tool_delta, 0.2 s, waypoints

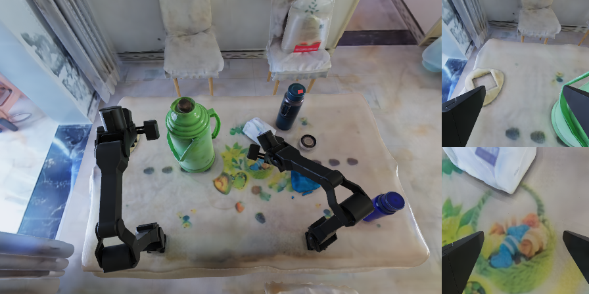R 186 914 442, -2 88 47, 96 15 -25, 86. L -316 690 452, -14 65 75, 99 3 16, 86. Camera 976, -1 88 47, 100 1 0

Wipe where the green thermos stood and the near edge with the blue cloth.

R506578493478496538499 L500500500500500500500
